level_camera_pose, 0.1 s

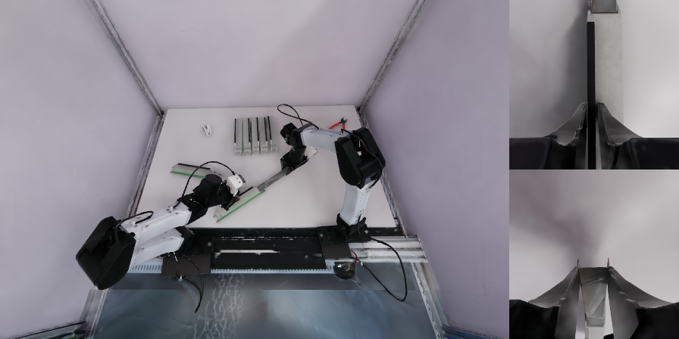R 126 814 455, 1 100 3, 57 3 -82, 26. L -98 797 317, 65 62 45, 56 0 -83, 7. Camera 852, -3 87 49, 100 3 0
R532703364501600503557503418026 L475699329565562545556500417007

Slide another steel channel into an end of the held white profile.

R526703360501600500555499417000 L475699329565562545557500418000
